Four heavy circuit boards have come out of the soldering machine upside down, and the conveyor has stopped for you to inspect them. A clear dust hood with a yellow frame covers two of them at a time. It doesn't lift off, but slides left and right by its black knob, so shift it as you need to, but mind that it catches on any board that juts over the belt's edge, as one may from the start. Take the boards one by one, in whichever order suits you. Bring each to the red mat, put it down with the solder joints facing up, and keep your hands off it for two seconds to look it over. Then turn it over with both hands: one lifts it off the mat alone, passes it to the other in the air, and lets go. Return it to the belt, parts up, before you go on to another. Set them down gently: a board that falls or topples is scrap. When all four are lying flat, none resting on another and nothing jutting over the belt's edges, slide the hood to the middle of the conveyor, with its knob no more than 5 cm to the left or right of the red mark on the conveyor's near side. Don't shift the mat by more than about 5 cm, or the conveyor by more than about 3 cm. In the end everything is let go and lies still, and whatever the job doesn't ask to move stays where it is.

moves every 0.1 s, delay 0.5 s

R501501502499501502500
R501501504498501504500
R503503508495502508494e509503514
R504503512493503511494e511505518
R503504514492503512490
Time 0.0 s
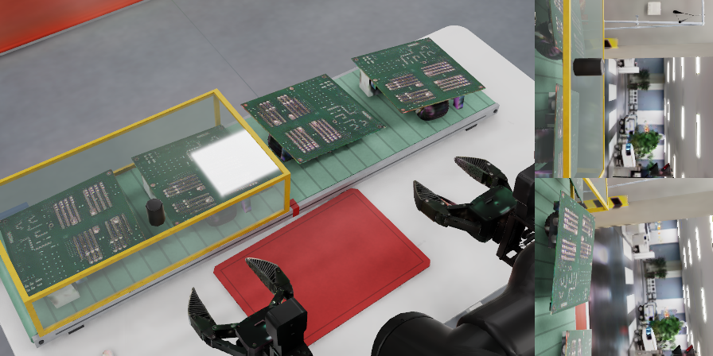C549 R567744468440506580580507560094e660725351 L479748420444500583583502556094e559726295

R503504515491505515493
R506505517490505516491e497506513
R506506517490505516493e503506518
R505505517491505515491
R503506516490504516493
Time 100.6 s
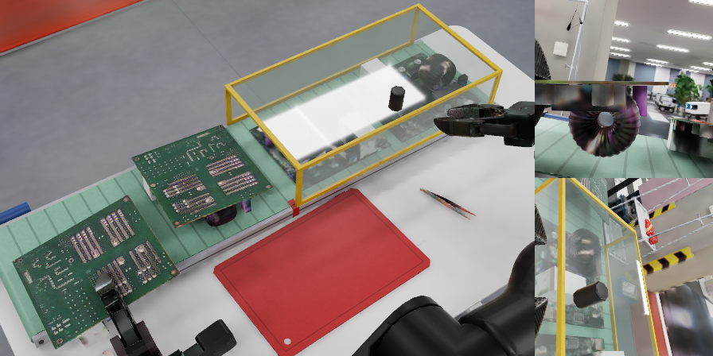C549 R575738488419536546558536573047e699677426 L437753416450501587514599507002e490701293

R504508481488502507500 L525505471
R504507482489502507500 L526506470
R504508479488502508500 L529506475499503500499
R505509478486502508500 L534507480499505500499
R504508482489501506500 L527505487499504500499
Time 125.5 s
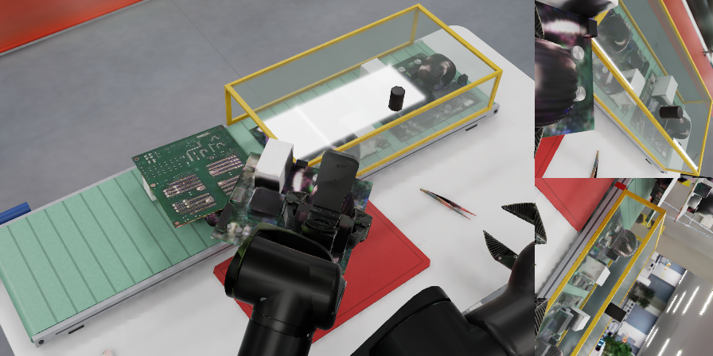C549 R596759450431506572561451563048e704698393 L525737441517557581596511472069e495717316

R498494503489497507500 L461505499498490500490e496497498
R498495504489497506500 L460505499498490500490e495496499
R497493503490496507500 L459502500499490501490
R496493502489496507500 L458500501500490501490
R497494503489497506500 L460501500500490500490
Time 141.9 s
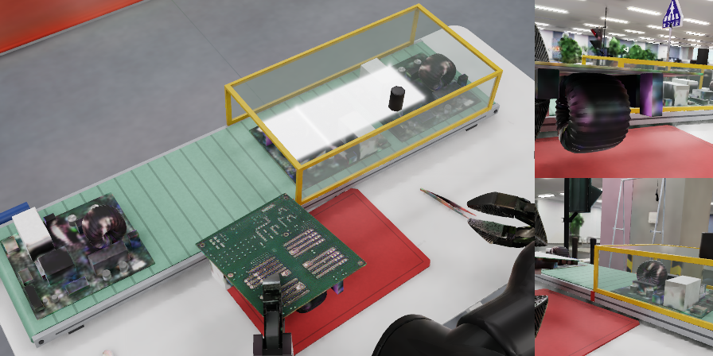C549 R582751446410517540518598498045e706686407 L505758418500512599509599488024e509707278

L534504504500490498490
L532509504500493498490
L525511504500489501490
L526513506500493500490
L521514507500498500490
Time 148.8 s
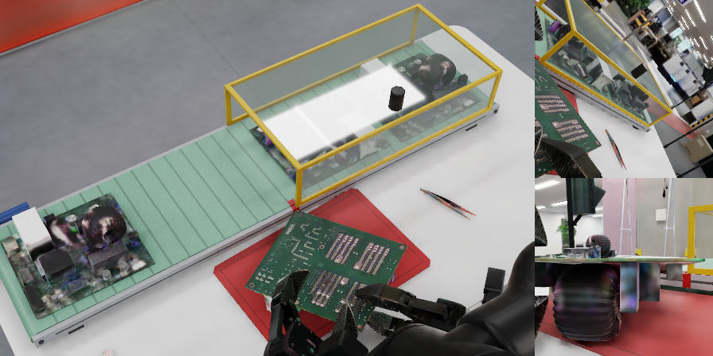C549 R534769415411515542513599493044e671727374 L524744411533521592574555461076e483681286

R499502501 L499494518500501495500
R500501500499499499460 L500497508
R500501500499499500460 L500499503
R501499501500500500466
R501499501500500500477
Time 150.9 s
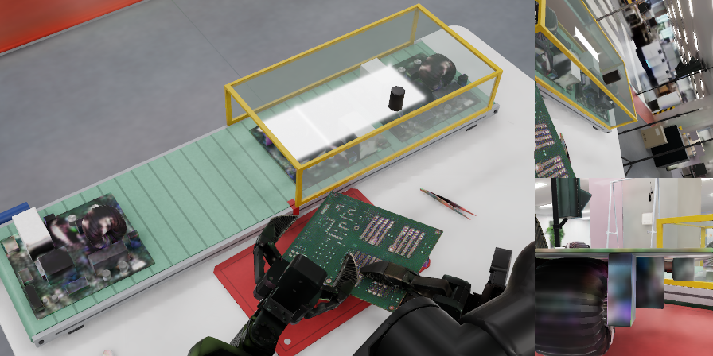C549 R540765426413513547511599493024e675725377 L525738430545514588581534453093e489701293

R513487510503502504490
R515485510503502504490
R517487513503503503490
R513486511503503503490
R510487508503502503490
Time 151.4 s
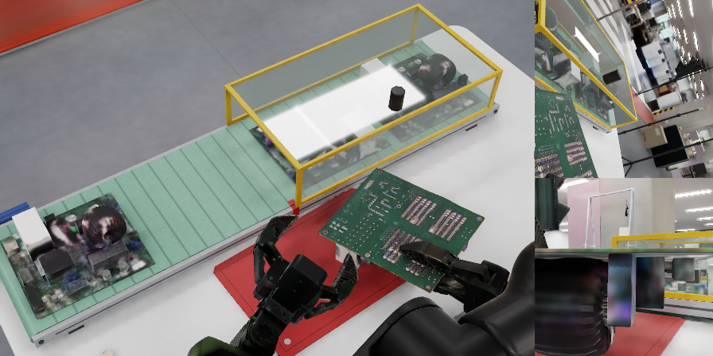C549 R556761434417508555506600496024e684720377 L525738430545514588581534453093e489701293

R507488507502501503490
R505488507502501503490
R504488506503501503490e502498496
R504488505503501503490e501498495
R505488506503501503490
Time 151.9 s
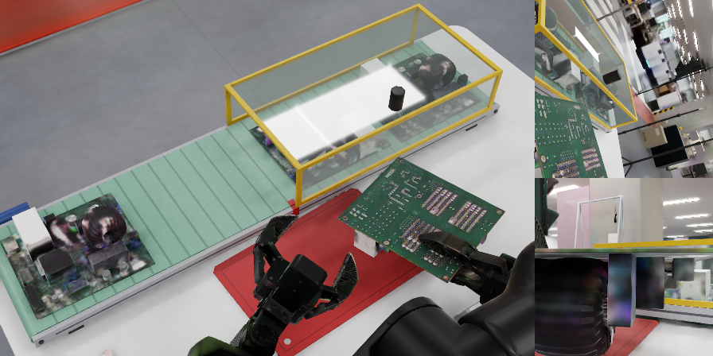C549 R564760438419505559504600497024e688717377 L525738430545514588581534453093e489701293

R505489506502501503490
R502489505502501503490
R499489503502500502490
R498489502502500502490
R498490502502500502490
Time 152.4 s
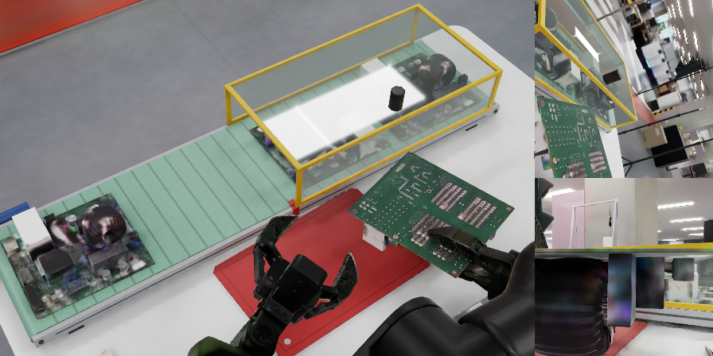C549 R567759440420504560503600498024e690715376 L525738430545514588581534453093e489701293

R499491502502500502490
R498491502502500502490
R498492502
R499495501
R499496501
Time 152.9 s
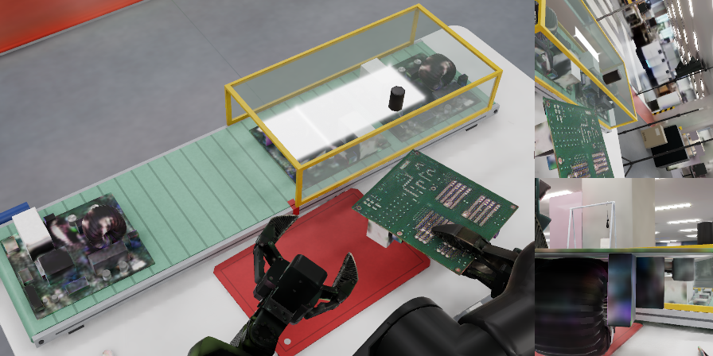C549 R569758441421503561502600498024e691715376 L525738430545514588581534453093e489701293

R499498501
hold
hold
hold
hold
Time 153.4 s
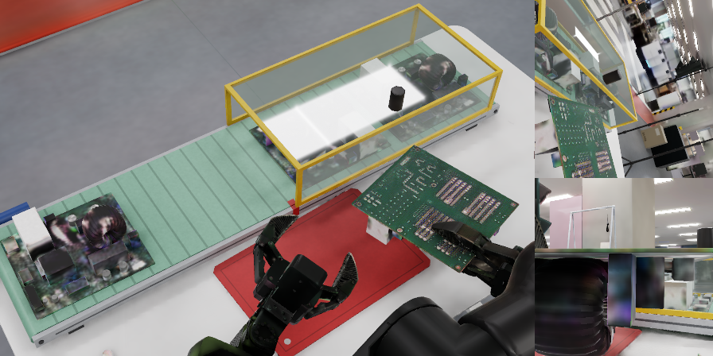C549 R568757441421501561501600499024e691715376 L525738430545514588581534453093e489701293

R500500500505500496490
R500500500510500493490
R501503500516500487490
R501505499521500482490
R501504500527501479490
R502504501531501476490
R502504501535501473490
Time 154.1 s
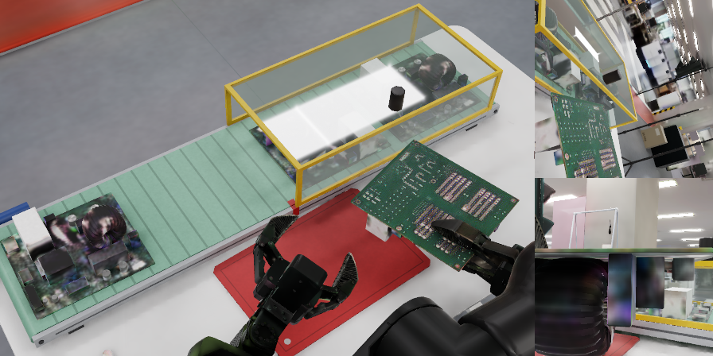C549 R568755441420500561504600505024e690715377 L525738430545514588581534453093e489701293

R503503503538502471490
R504502504538502471490e499501498
R506501506538502472490e502498499
R507501507538503472490
R506500506539503471490
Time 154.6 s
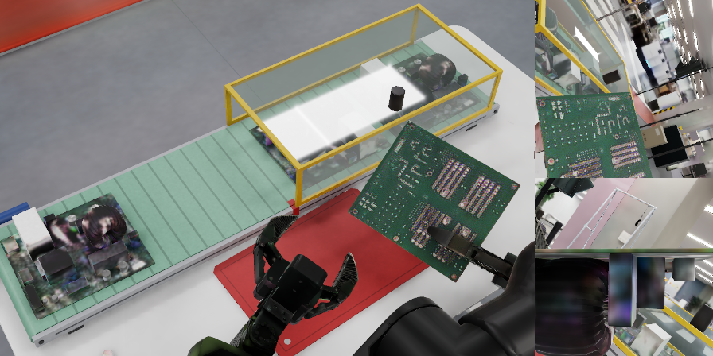C549 R567756440420500559538577551024e689716377 L525738430545514588581534453093e489701293

R505496505539502473490
R504492505538502474490
R504493504538502474490
R503491503539501474490
R502491501536501476490
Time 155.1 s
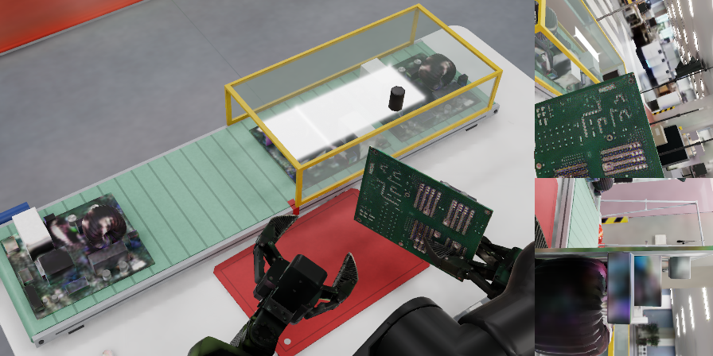C549 R567758440419502559559494581024e689716378 L525738430545514588581534453093e489701293

R501492499533501478490e499501492
R500493497528500482490e497502492
R500494498524501486490
R500494498518501490490
R500496497513500493490
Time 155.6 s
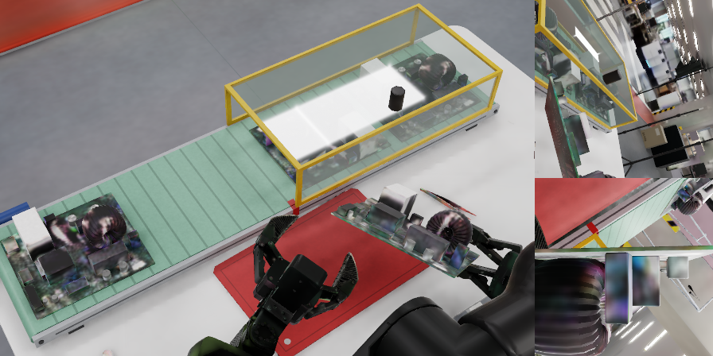C549 R568758442420503560532417546024e692714380 L525738430545514588581534453093e489701293

R498497502507500497490
R496499507
R493500515502502503490 L507502499497500500500
R490503520502502503490 L513504499494501500500
R492501516501502502490 L525505498490501501500
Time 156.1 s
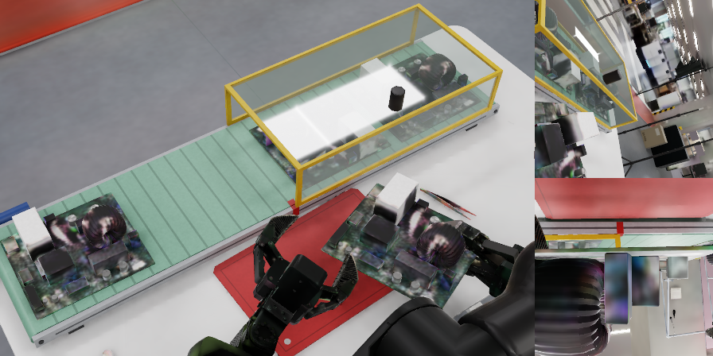C549 R568757442421502561500400504024e691715377 L525738430545514588581534453093e489701293

R495499511 L533507498487501502500
R497497506502501503490 L530501498491502501500
R498496503502500503490 L529502499490501501500
R499494500502500503490 L532507499487500501500
R500493499501500503490 L534501500489501500500
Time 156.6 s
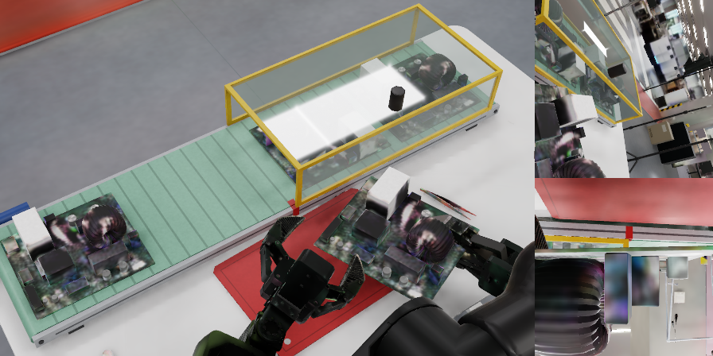C549 R565760448422503562498400501024e687718379 L529740430545520587581531451093e489701293

R500494499501500503490 L528501500491501501500
R500494499502500503490 L523500501493501501500
R500493499502500503490 L520500501494501501500
R500497499 L515500501495500501500
R500498499 L512499501496500500500
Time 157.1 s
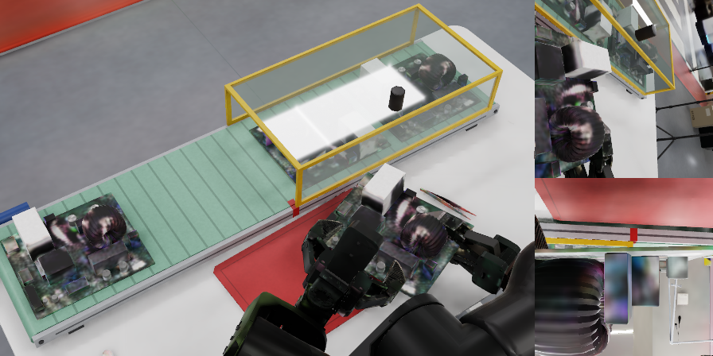C549 R564761451423503563497400501024e685720380 L544745429545541579580520444093e488703297

L509500500
L507501501498500500500
L507502500497500501500
L507500501497500501500
L507500500
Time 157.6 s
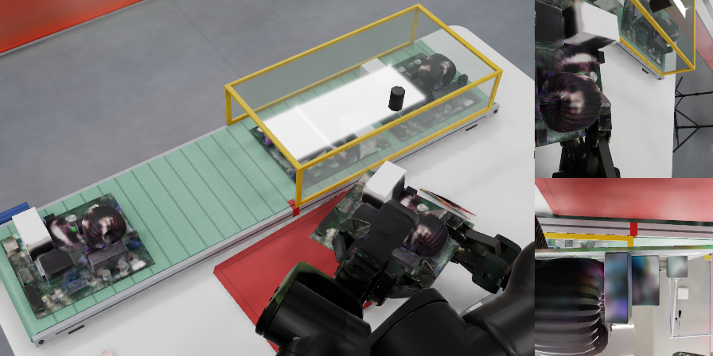C549 R564760451423500563499400500024e684720380 L555746429545552573579514441093e491711306

L505500501499500500500
L503501500
hold
hold
hold
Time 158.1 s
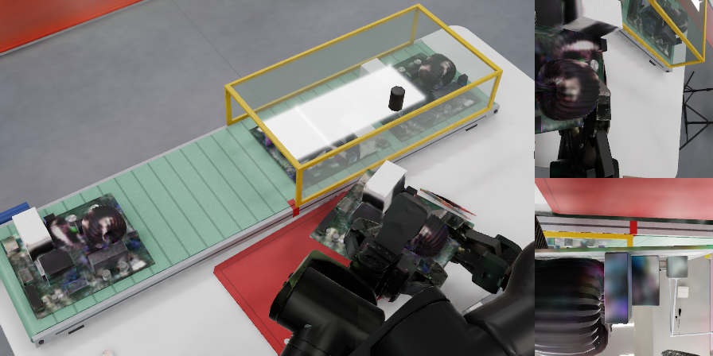C549 R564760450423500563500400500024e684720380 L559747429545556570579511440093e493714310

hold
L503504505
L506508509500499500500
L509515515499497500500
L511517517
L508512511
L505510510
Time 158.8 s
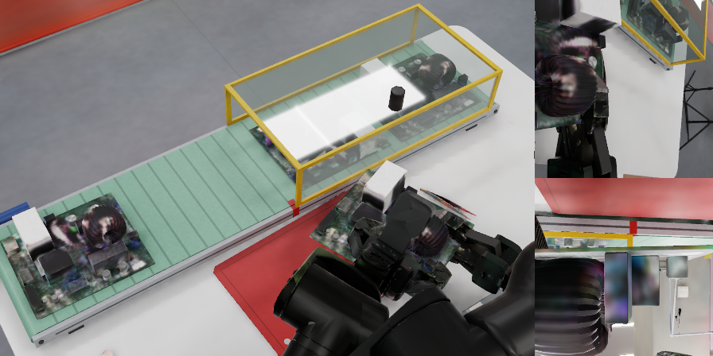C549 R564760450423500563500400500024e684720380 L560747429545557569579511440093e494716312

L505510512
L506509510
L504508508
L503506506
L503506505
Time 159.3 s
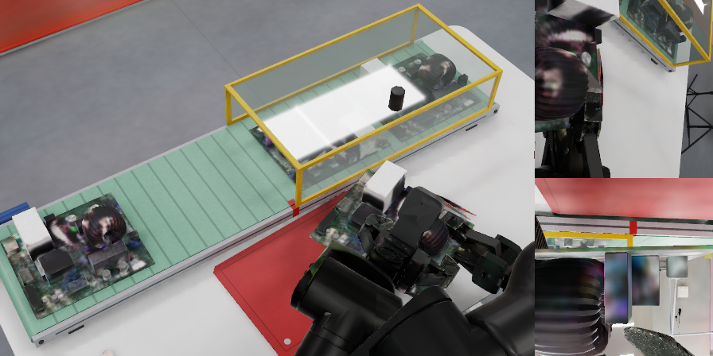C549 R564760450423500563500400500024e684720380 L564753435543557570581510442093e499721318

L503505505
L503505505
L502505506
L502505505
L501503502500500500460
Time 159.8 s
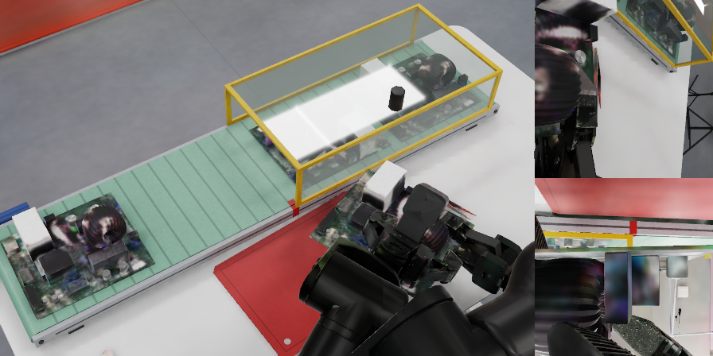C549 R564760450423500563500400500024e684720380 L567756440543557570581511442093e501723322

L500502500500500500460
L499501500500500500460
L499502500500499500460
L498501501500499500460
L498501501500499501460
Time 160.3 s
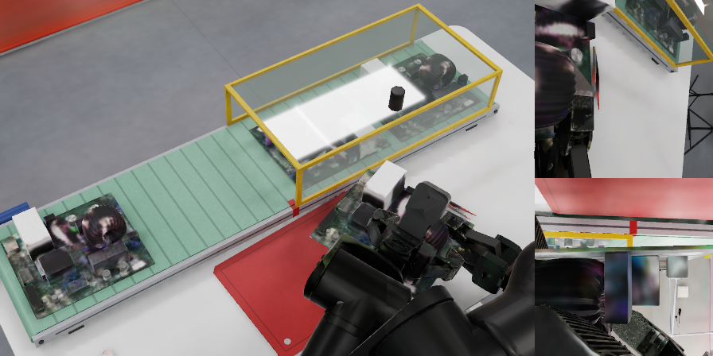C549 R564760450423500563500400500024e684720380 L568758442543557570581511442091e503724324

L498501501500500501460
L498501501
L498501501
L498501500
L498501500
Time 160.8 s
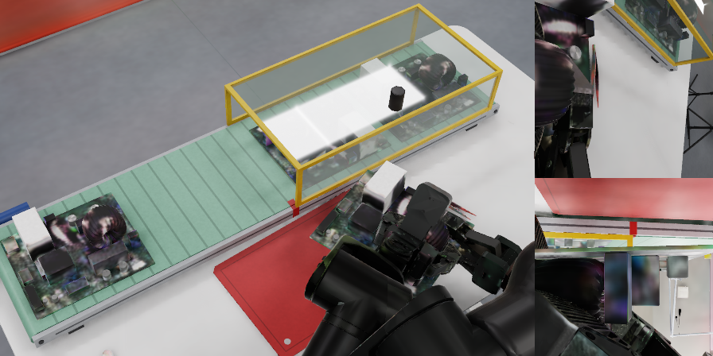C549 R564760450423500563500400500024e684720380 L569758442543557570581510442070e503724324

L498501500
L498501500
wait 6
R500499500500500500526
R500499500500500500526
R500500500500500499522
R501504500499500499508 L503495502
R502505500 L504493502
R502505500 L504493502
R502505500 L504493502
R502505500 L504494502
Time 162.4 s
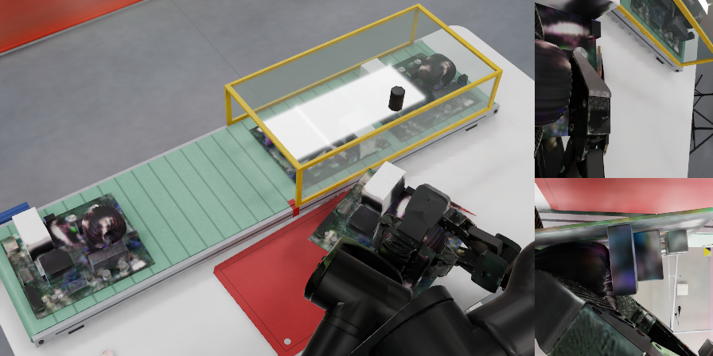C549 R564758450422499563501400499044e684720380 L567760441542558569581511442070e503724324

R504507501 L504495501
R505509502 L503496501
R511506496 L502497501
R517503490 L501498500
R524501483
R529500480
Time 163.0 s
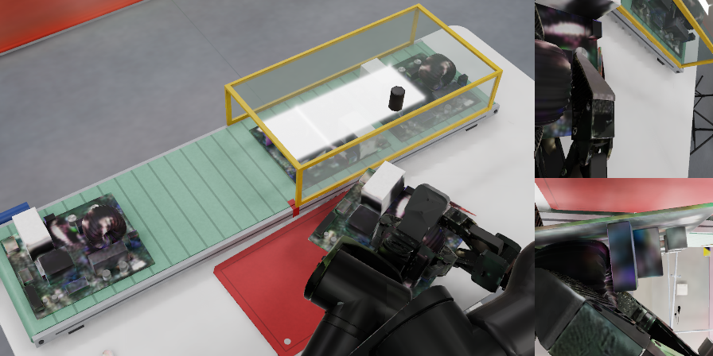C549 R564759450422499563501400500049e685720380 L567760442542558570581511442070e503724324

R530502479
R530502479498501500500
R530501480497501501500
R523501485
R515501495493501505505 L498497499500499500490
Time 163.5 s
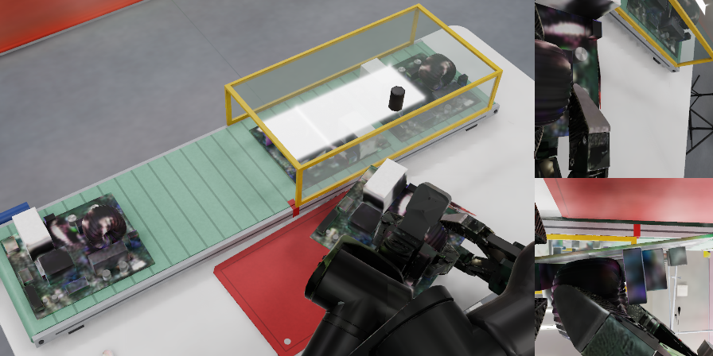C549 R572760446422499563501400499049e690715378 L568759442543557570581511442070e503724324

R511499502488502510505 L496493499
R509498506486502512505 L491484498500497500490
R507498508485502512500 L486477496500496500490
R506497510486503512500 L484470497501496500490
R506497509486503512500 L484467496501495500490
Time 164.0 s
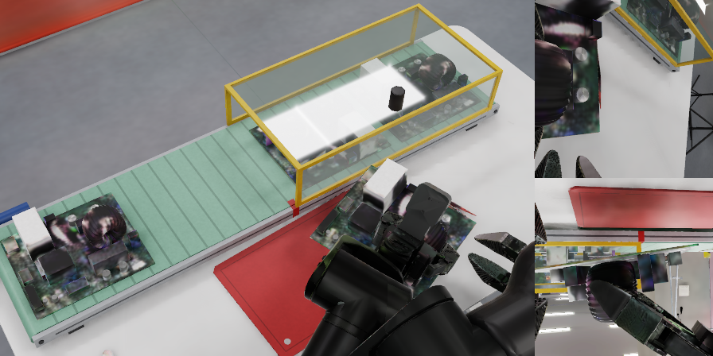C549 R586761438423500564503400504049e699707375 L568758442543557570581511442070e503724324

R506498509485502512500 L479470500500493500490
R506498509485502512500 L476473503501492500490
R506498508487503511500 L469483510501488501490
R506500507488502510500 L467492514500486500490
R505501506491501507500 L473497512500489499490e506503507
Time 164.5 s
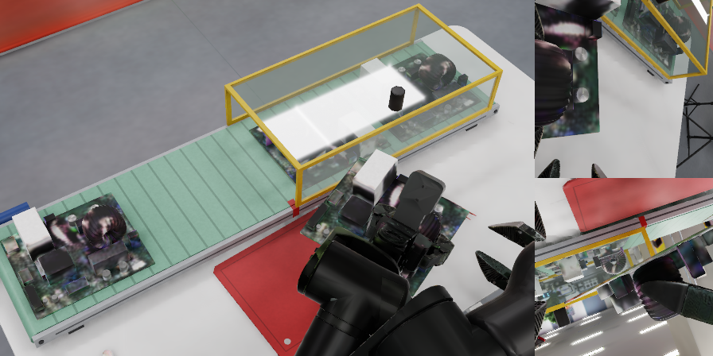C549 R590760441426501567525408529054e701704377 L563748440539558572584510446070e503724324

R505500506492502506500 L471500513500489500490e504502507
R504500505490502508500 L466502516499487501490
R504501505490501508500 L465501518499485500490
R505501506490501507505 L467501517499486500490
R505500507490502508505 L467502516499486500490e508502513
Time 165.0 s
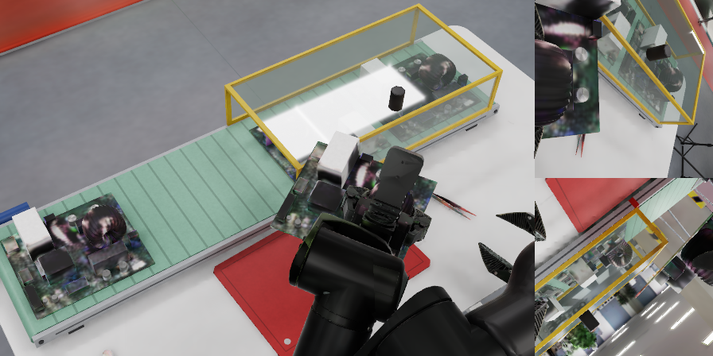C549 R593759445428503570545425549054e702702380 L550738443526557578592510462070e509727327

R505500506490502508500 L466502516500486500490e505501513
R504501506490501507500 L465501517500487500490
R503500506490501507500 L466501517500486500490
R503499506490501508500 L467501516499486500490
R498496513491500505500 L468503515499487500490
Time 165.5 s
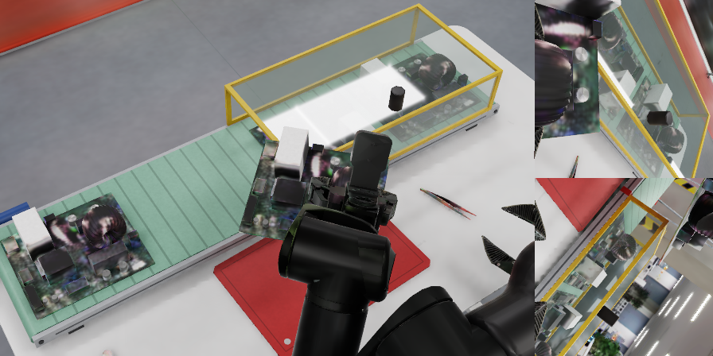C549 R595759449430505571556442559056e703701381 L534738451507557582598510484070e515729332

R492494520491500502500 L468501516499487500490e501496519
R488488523492499503500e500499509 L468501516499487500490e498495519
R485487525493498502500e499500511 L467500518500487500490
R484486529494498501500 L467500517500486500490
R481483530494498501500 L469501516499487500490
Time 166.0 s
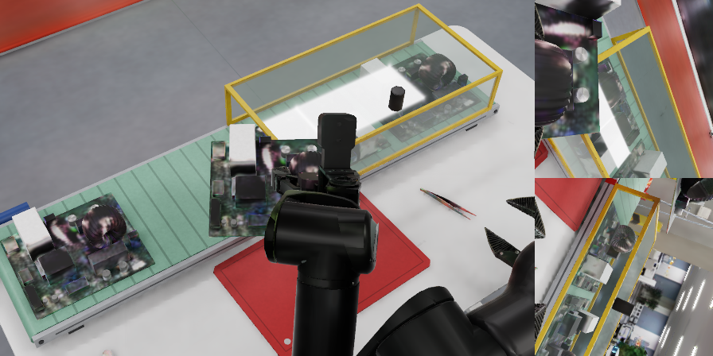C549 R596758453431509572565463567058e703700383 L516738460486557581599510509070e520730340

R481484530493498501500 L470502516499488500490e495491519
R481483530493498501500 L469503517500488500490e491490517
R482483530494498500500 L468504516499488501490
R481483530494497500500 L475511515498491501490
R481483531494497501500 L483516516499494500490
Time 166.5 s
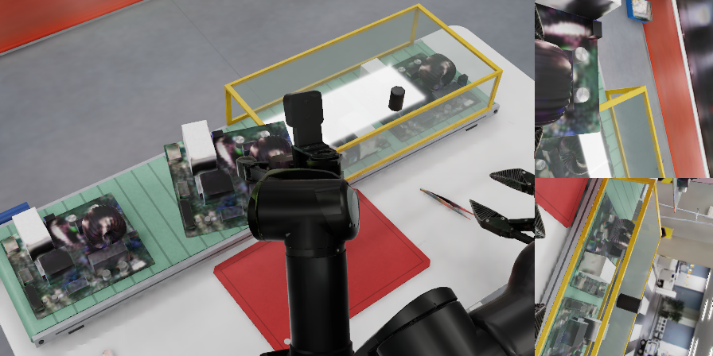C549 R590755465430519568564475573058e703700389 L499738468467557575594510533070e523728350

R482483532494498501500 L484522514499495500490e483492504
R483485532493499500500 L488527514e478492500
R483484532493498500500 L487532513
R482483531494498501500 L489534512
R487487525496499501500e483509516 L493534511
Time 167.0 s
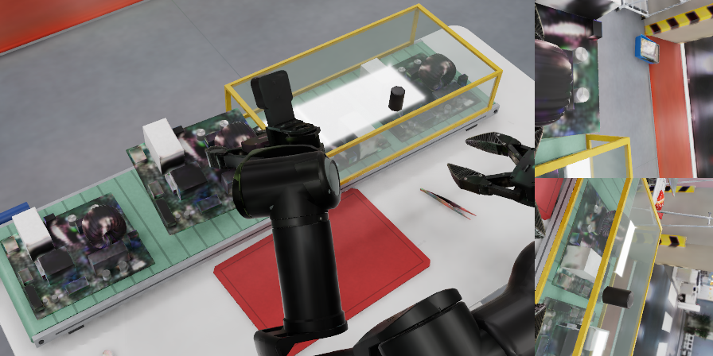C549 R581749480427528562561486578058e700700401 L484740476452557567585510552070e521724358

R490492516497499501500 L492530510e488493504
R493495511497500500500 L493526507e487492504
R495496508 L492517504498500503490
R497498503 L495514503
L496512503
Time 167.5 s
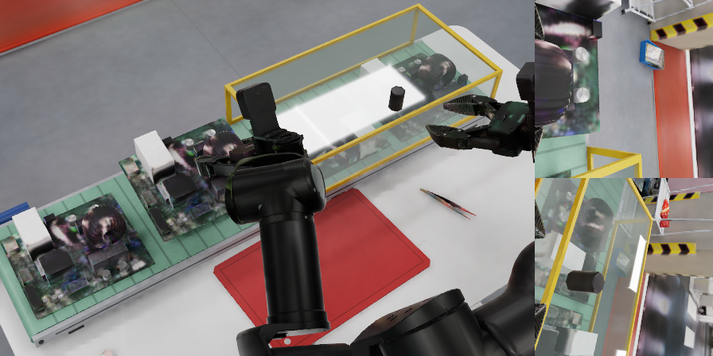C549 R573742495425536556559497581058e693703412 L479754484451557566583509555070e516722360

L498512502e492495503
L498509502e490494502
L495507501
L494506500
L496508500
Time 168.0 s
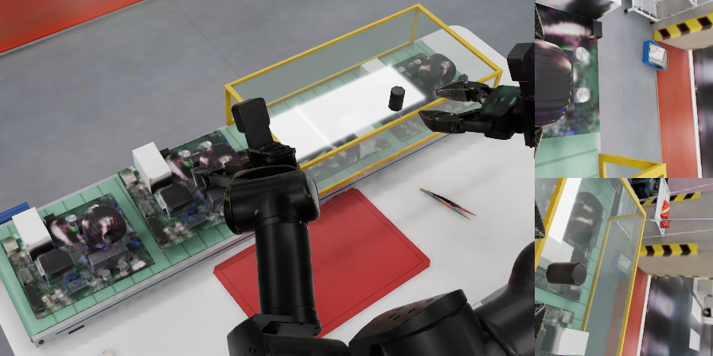C549 R571740500425537555558499581058e690705416 L476765487450557565583510555070e513720361

L498510499
L499508499e493496501
L500506499499500500515e493495501
L497503498498500501516
L497504497498500501514
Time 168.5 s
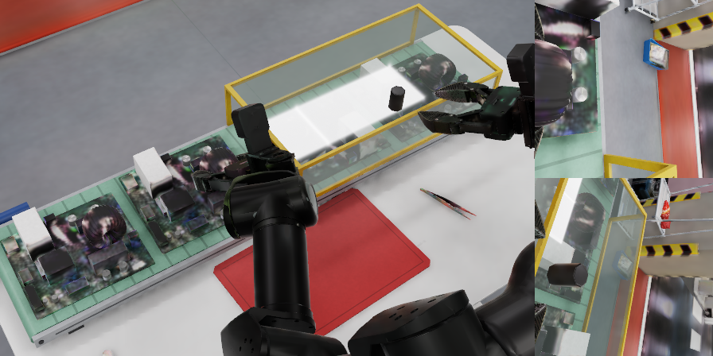C549 R571740499425537554558499581058e690705416 L476768488450557566583510555070e511718362

L500512493497501500507
L501514492496501500500
L500511494497500500500
L500506497
L501503499
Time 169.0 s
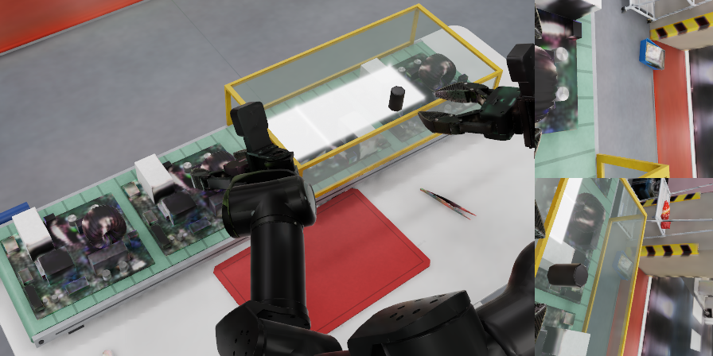C549 R571740499425537554558499581058e690705416 L475767490450555567583508555080e510717363

L501502500
hold
hold
hold
hold
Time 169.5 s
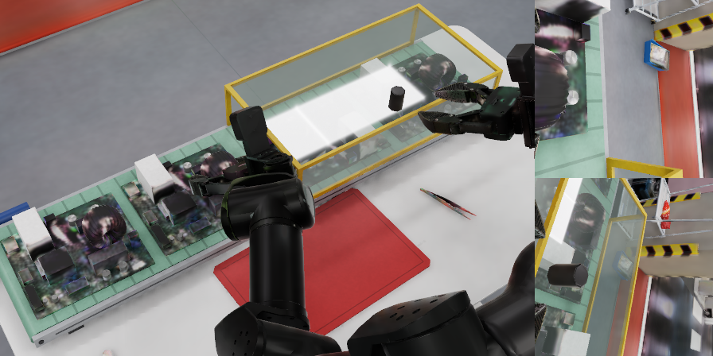C549 R571740499425537554558499581058e689705416 L475770488450557565583510555085e510717362

R496501503 L501495499
R492503506 L502490497
R484506512 L503479494
R478508516 L504472492
R477508516500499501493 L507467490502500501500
R479507516500500500493 L509466487503500502500e488501484
R485505513500501500495 L509474488503501502500e489500486
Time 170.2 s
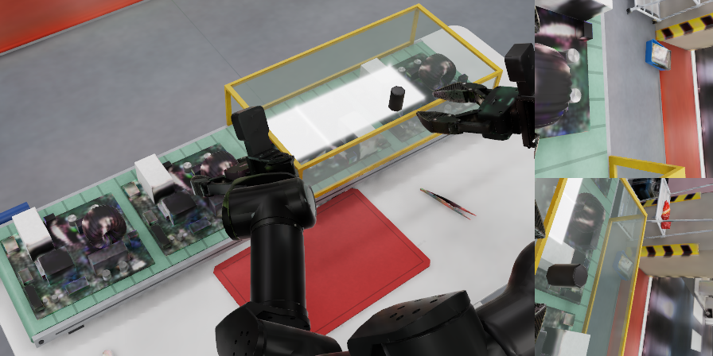C549 R569741500425538554558500581058e688706416 L476770488450557565583510555085e509717362

R489502509 L510475487504501503500
R493503507 L514475482505501503500
R494502505 L513477483505501503500
R497500503501500500466 L508480478505500503500
R499499501501500500466 L505481472506500504500
